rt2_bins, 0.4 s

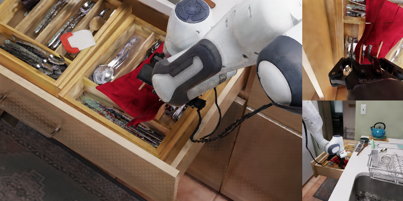R 565 29 -157, 11 1 -99, 86 50 10, 60. Camera -60 448 1027, 45 -25 -86, -49 -87 0

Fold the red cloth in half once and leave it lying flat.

0 131 130 141 137 112 127 162
